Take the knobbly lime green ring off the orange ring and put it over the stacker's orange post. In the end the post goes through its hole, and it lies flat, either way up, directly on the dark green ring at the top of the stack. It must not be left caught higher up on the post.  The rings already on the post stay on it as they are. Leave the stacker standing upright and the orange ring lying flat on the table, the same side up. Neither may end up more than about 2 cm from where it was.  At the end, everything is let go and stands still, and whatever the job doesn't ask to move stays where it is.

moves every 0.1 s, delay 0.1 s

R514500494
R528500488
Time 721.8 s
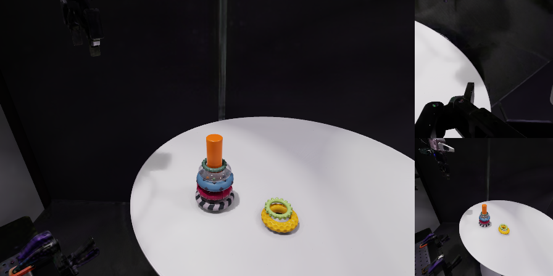C528 R423525419488599512431483570088e376449304

R541500483499500499500
R548501480
R549501479498498498500
R549501480497498498500
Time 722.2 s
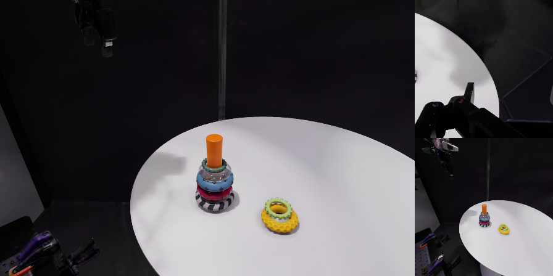C528 R433525415489598513432483571088e377449304

R549499481497498499500
R549498482497498499500
R549498482497498499500
R550498482497498499500
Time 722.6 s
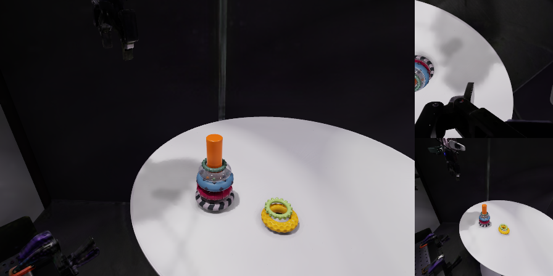C528 R446526409490599512432484571088e380449305

R550498482497498499500
R550499481497497499500
R550499481497497499500
R550499481497498499500
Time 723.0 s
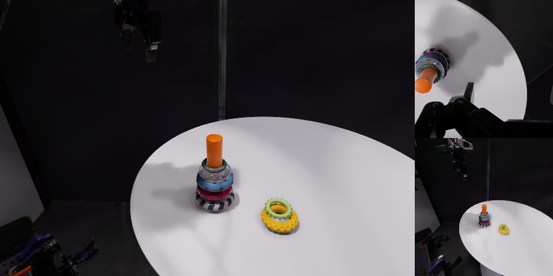C528 R460526403491599512432485572088e384449308

R550500482497498499500
R550500482497498499500
R550501482496498499500
R550501481496498499500
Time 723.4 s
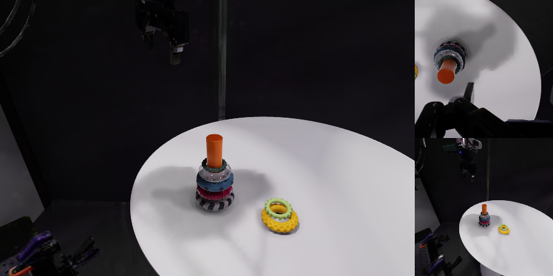C528 R474527398492599511432487572088e389449311

R551502481496498499500
R551502481497497499500
R551504481497497499500
R551505481497498499500
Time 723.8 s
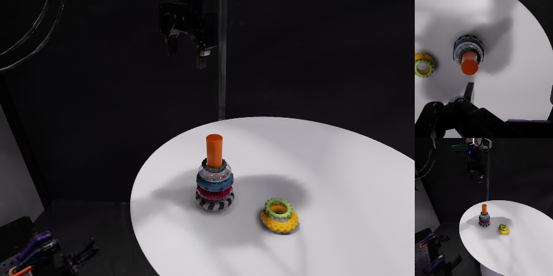C528 R486528393493599509432489572088e394450314

R550506481497498500500
R550507481497498500500
R550509481496498499500
R550510481496498499500
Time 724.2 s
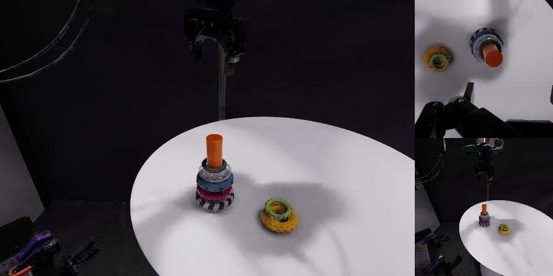C528 R499530387494599509431490572088e401452317

R549513482497498499500
R548516482497497499500
R548518483497498499500
R547522484497498499500
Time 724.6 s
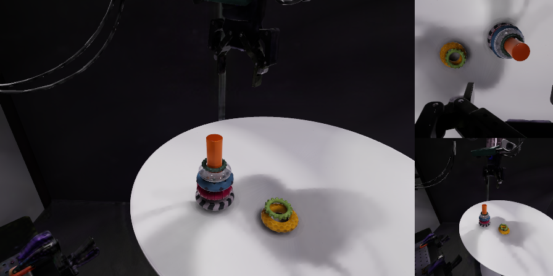C528 R513535381495600506431492572088e410455321

R546525486498498499500
R545527487498498498500
R542531488499498498500
R539534489499498498500
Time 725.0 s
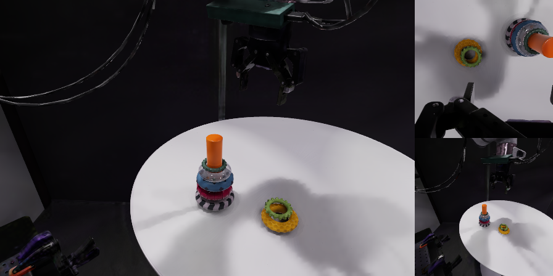C528 R524544376495600504431494572088e418460325

R536536490
R532538492
R529540494499498499500
R526541496
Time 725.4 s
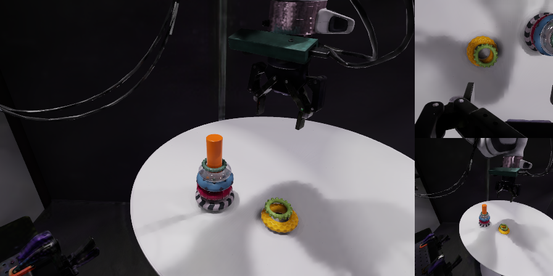C528 R533555372496600502431496572088e425464327

R523543497500498498500
R520544498
R518545498
R514546498500499499500
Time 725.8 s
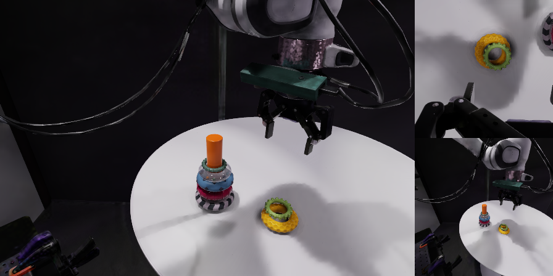C528 R538569370498600501430498572088e431470330

R511546498
R508542499
R506532500
R505526501501499499500
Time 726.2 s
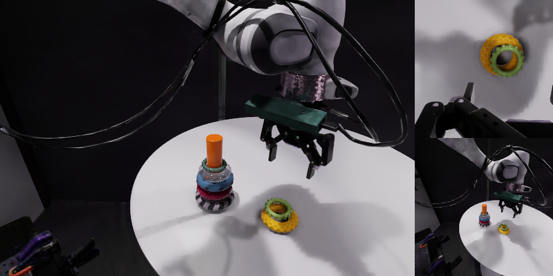C528 R541583369498600499431500572088e436475332

R504521502
R503517502
R502515502
R501511503
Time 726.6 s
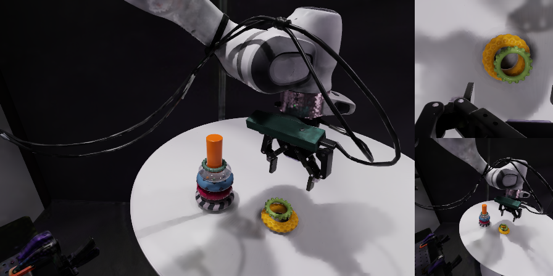C528 R542590369499600498431501572088e438477333

R501509503
R501509503
R501509503
R501510504
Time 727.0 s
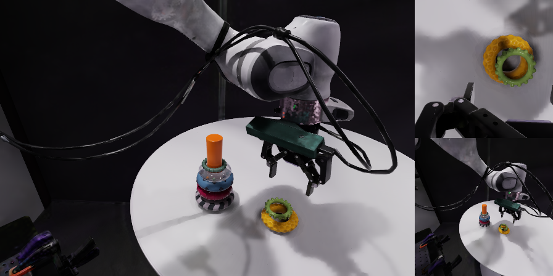C528 R542593369499600498431501572088e439479334

R501509504
R501508504502498499500
R501505504503499499500
R500503504
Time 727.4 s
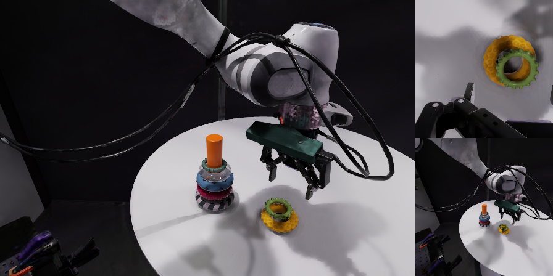C528 R542595369499600498431501572088e439480334

R500501504
R500500504
R500500504
R500500504
R499500503
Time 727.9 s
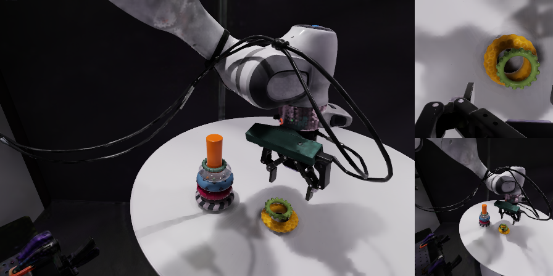C528 R542596369500600498430501572088e439480334

R499500502
hold
hold
hold
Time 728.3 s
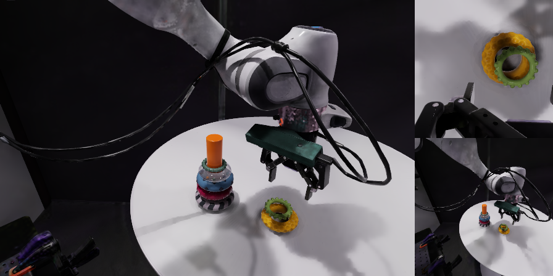C528 R542596370500600500430500571088e440480334

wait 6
R494508502500498500500
R489517505500496500500
R490517504499496500500
R491521504499496500500
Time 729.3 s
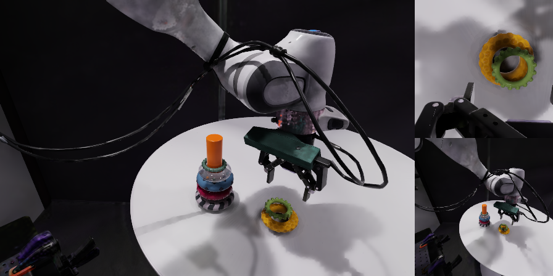C528 R541598371500600501429499570088e440480334

R495521502499496500500
R497522501499496500500
R499520501
R501519501
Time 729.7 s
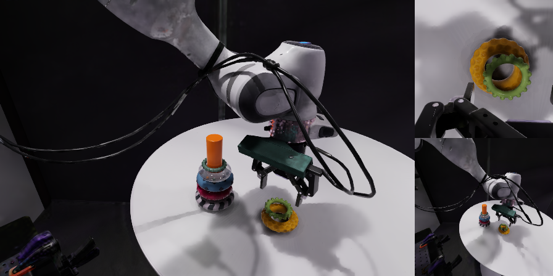C528 R538603371499600501426499567088e440480335

R503518501
R504517501499498499500
R504515501
R504515501499498500500
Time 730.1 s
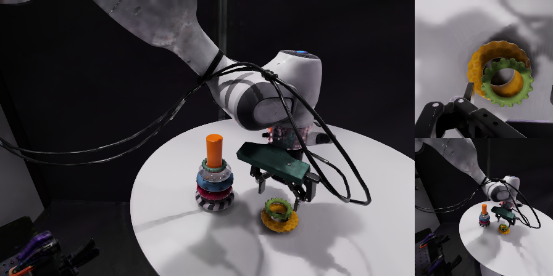C528 R537606371499600500425499567088e441481335

R503515501499498500500
R504513501
R505511501
R505510501
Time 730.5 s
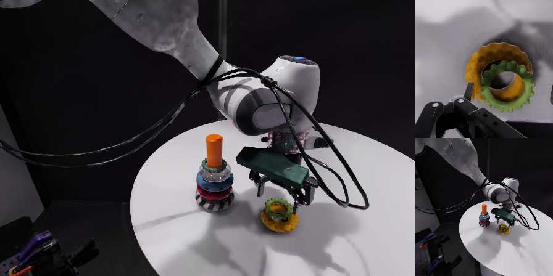C528 R537609371499600500424499565088e441483336

R505508501
R505507501
R505507501
R505507500
R505506501
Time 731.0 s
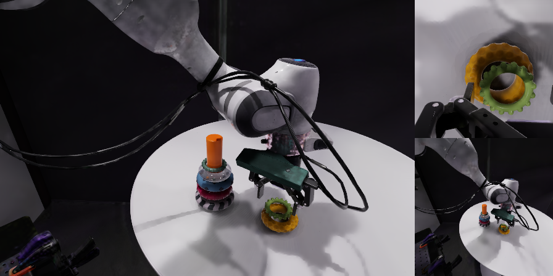C528 R537610371499600500424499565088e441483336

R505504501
R505502501
R504500500
hold
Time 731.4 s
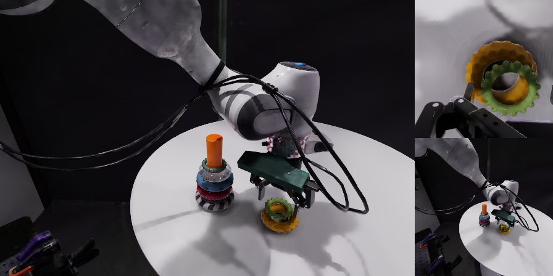C528 R538612372500600500424500565088e442484336

hold
R498499499
R498499499
R497499499
R497499499
R497499499
R498499499
R498499499
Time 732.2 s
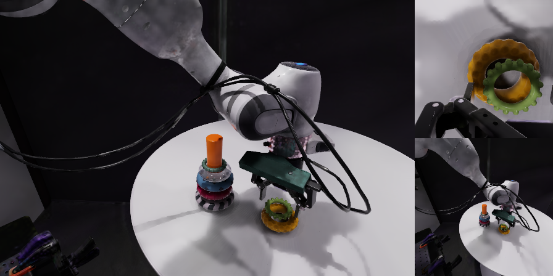C528 R539612372500600500424500565088e443485336

R499499499
hold
R499499499500499500460
R499499499500499500460
R499499499500499500460
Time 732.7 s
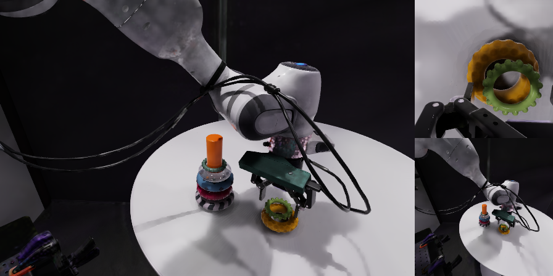C528 R539612372499600500424500565088e443485336

R499499499500500500473
R499499499500500500479
R499499499500500500479
R499499499500500500479
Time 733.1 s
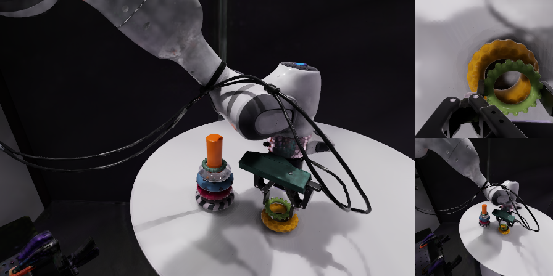C528 R539612372500600500424500565066e442484336

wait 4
R499484499
R499470500
R498449500
R497434501
R496425501
R494423500
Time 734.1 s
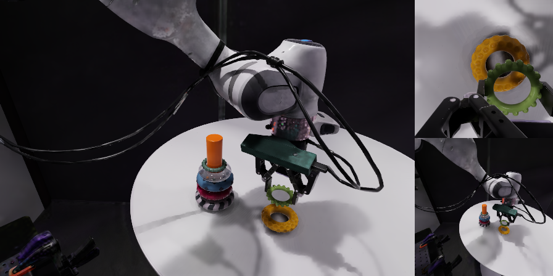C528 R539599372499600500423499564066e439479334

R491425501
R489429502
R481435507
R473439512499503499490
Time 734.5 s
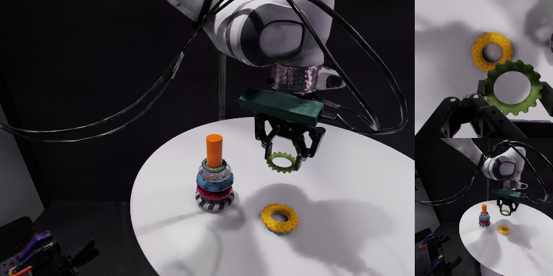C528 R537576372499600501422499563066e431470330

R464455518499503499490
R457470521499503499490
R454483520499503500490
R453494519499503500490
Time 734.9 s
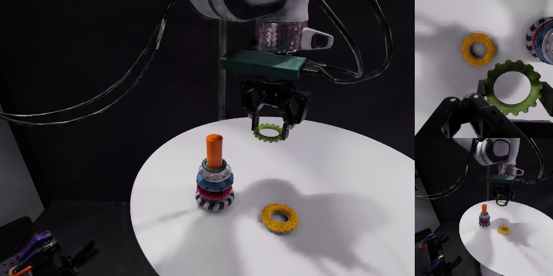C528 R528561377500600500422499563066e422463327

R454499518
R455503518500503499490
R460504518500503498490
R469504515501503498490
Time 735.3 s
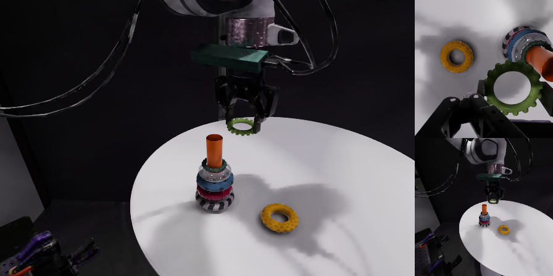C528 R514560382498600499422499562066e415458326

R475504513501503498490
R480503511501503498490
R484503510501503497490
R486502509501503497490
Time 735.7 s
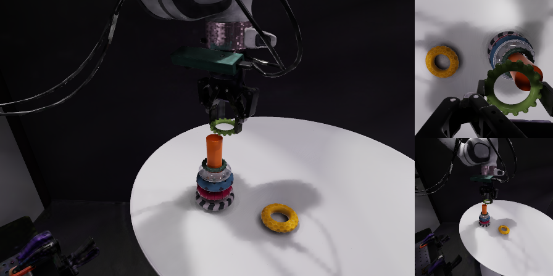C528 R505562385498600499422499562066e411456325

R490501508501504497490
R492500507501504498490
R493500507501504498490
R494500508501503498490
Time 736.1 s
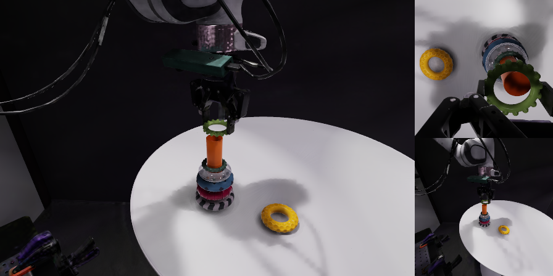C528 R502563386498600499422499562066e409455324

R494500509501503498490
R494500509501503498490
R495499508501503497490
R498499507501503497490
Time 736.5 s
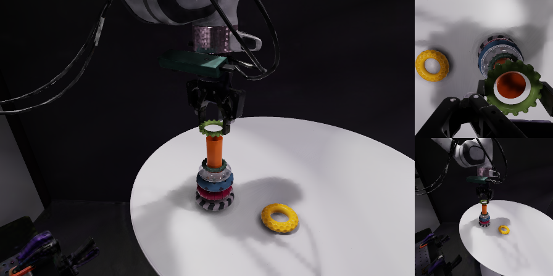C528 R500564387497600498422499562066e408455324

R499498506502503497490
R501498505502504498490
R501498505502504498490
R501498505501504498490
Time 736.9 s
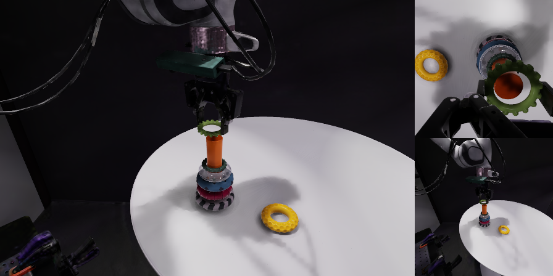C528 R499564387498600499422500562066e407455324

R501498504501503499490
R500498503
hold
hold
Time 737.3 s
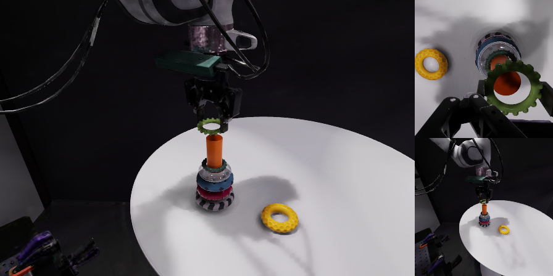C528 R499563389500600499423500564066e407455324

hold
hold
hold
hold
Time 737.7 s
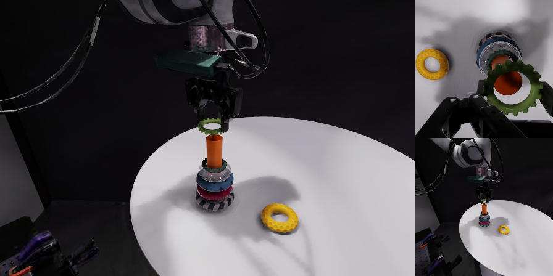C528 R499563389500600499424500565066e407455324

hold
R502505504
R505510506
R506514507
R506518507
R506522506
R506524506
R506525506
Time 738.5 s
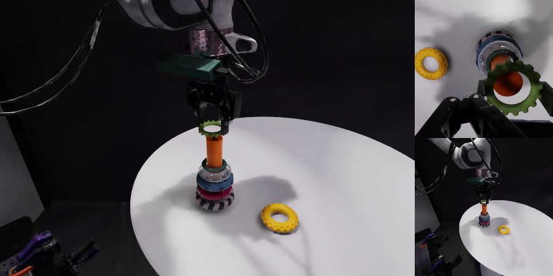C528 R499565389500600500424500565066e408455324

R505525505
R505528505
R504532505
R504534505
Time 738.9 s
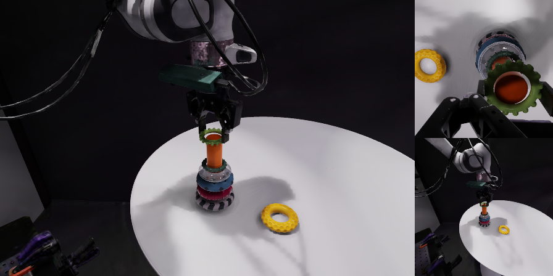C528 R500571389500600499424501565066e410456326

R504535505
R504532505
R504525505
R503521505
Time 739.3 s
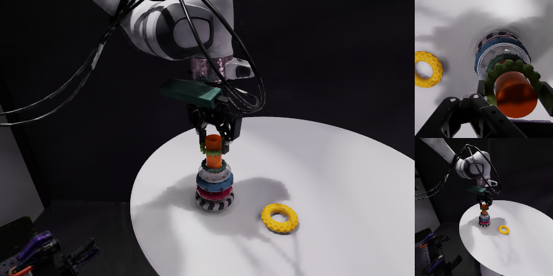C528 R500578389501600499424501564066e412458328

R502518505
R501518505
R501518504
R501518504
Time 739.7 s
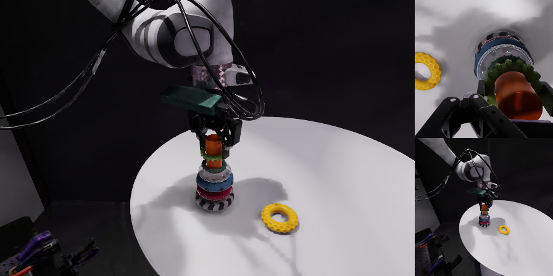C528 R500581389501600499423501564066e413459329

R501518505
R501517505
R501515505
R502513505501500501518
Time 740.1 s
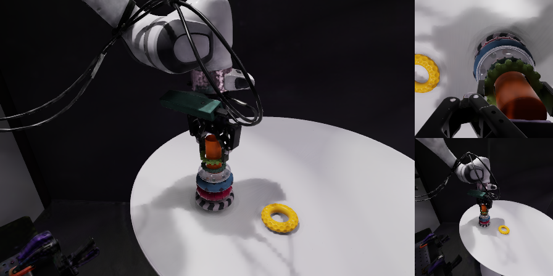C528 R500584389501600499423501564066e414459330

R502511505501500501518
R502510505501500501518
R502510505501500502512
R502509505
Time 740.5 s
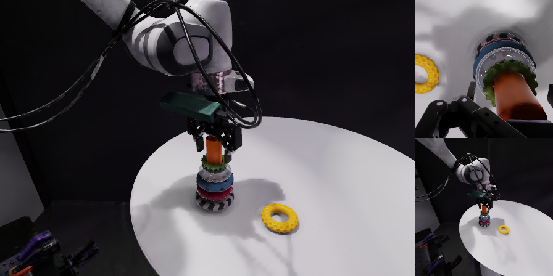C528 R500585389501600499423502564083e414459330

R502508505
R503506505
R503503505
R503500504
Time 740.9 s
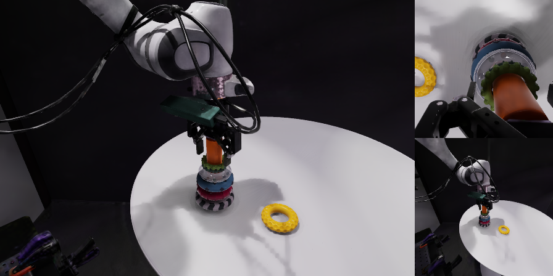C528 R499587389500600499424500565083e415460331

R502499502
hold
R500499498
R499499497
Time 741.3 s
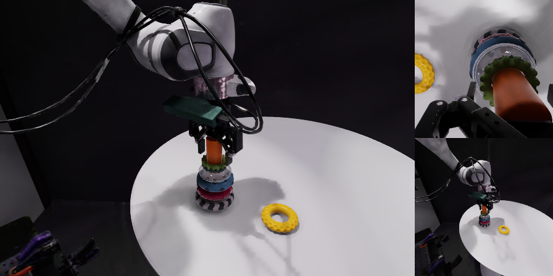C528 R500587391500600500424500565083e416461332

R499499498
R498499499
R498499499
R498499499
R498499499
R498499499
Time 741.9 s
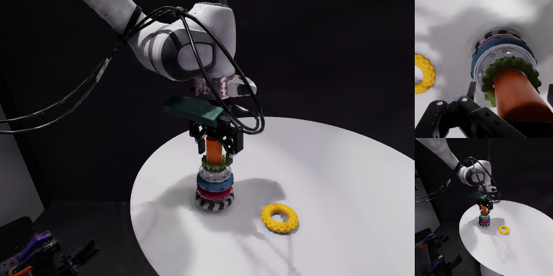C528 R500587390500600500423500564083e416461331

R499499499
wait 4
R499478499500500500505
R499457499500500499505
R499434500500500499505
R499418499
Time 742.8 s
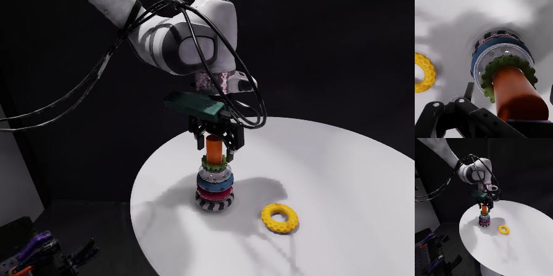C528 R500583391498600500423499564088e415460330

R498436497
R498460496
R499486495
R501501496
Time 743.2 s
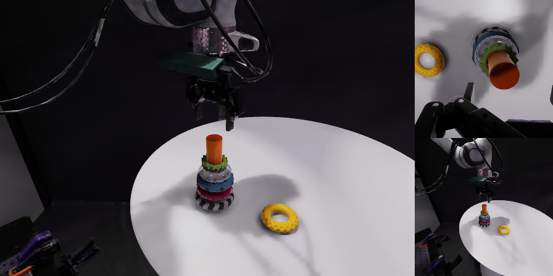C528 R500564391499600501423498564088e409456325

R502505496
R502504497
R503503497
R504502498
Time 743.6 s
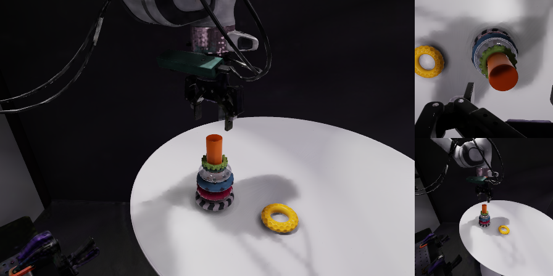C528 R499564391498600501423498564088e408455325

R504502498
R504501499
R504501499
R503501500
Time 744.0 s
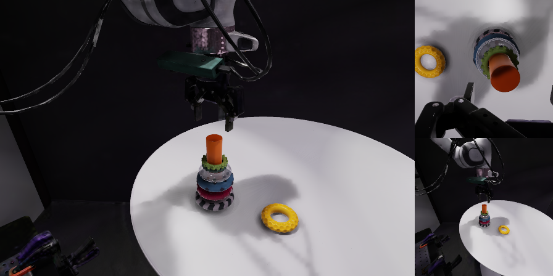C528 R500564390499600500423499564088e408455325

hold
hold
hold
hold
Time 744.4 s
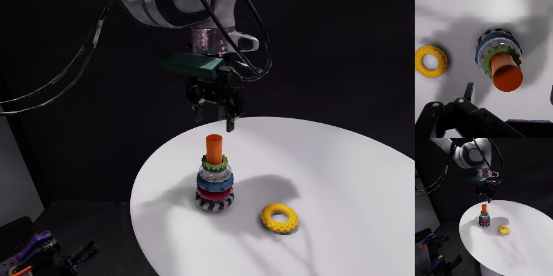C528 R500564390500600500423500564088e408455325

hold
hold
hold
hold
hold
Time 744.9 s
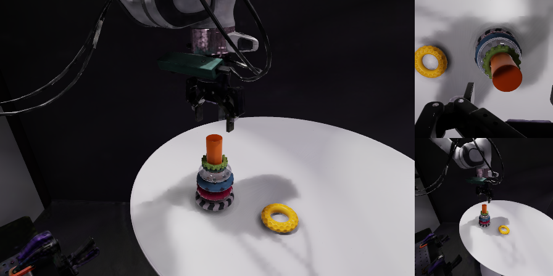C528 R500565390500600500423500564088e408455325

hold
hold
hold
hold
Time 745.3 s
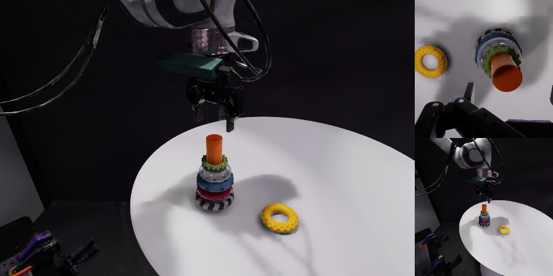C528 R500565390500600500423500564088e408455325

hold
hold
hold
hold
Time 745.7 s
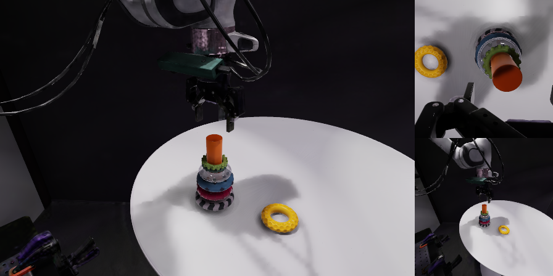C528 R500564390500600500423500564088e408455325

hold
hold
